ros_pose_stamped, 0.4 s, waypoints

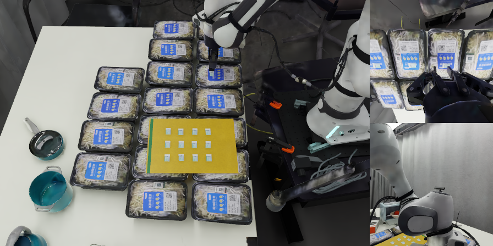R 415 -211 107, 0 0 -100, 1 100 0, 40. Camera 485 667 1036, 2 -54 -84, -100 -4 0
pose: {position: {x: 0.4154, y: -0.2114, z: 0.1066}, orientation: {x: -0.003, y: -1.000, z: 0.002, w: 0.000}}
gripper: {position: 0.0402}

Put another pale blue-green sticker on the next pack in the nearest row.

pose: {position: {x: 0.4215, y: -0.0531, z: 0.1245}, orientation: {x: -0.001, y: -1.000, z: 0.001, w: -0.001}}
gripper: {position: 0.0405}
